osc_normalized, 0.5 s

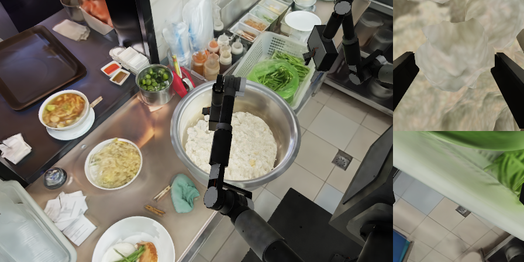R 396 -414 165, 3 2 -100, 67 -74 1, 82. L 583 -42 62, 9 -15 -98, 50 -85 17, 46. Camera 228 522 1043, 33 -41 -85, -78 -62 0

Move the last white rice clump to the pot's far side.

[0.000, 0.000, 0.000, 0.000, 0.000, 0.000, -1.00, -0.031, 0.053, 0.197, 0.088, -0.015, 0.049, -0.46]
